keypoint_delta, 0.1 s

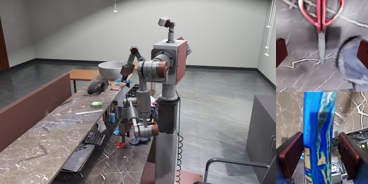R -131 666 2135, -33 94 8, 47 10 88, 42. L -93 970 1621, 1 100 -1, 33 1 94, 84. Camera 1043, 0 34 94, 100 0 0

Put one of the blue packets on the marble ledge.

R470504512506503513498497503 L500499502501499504498500496
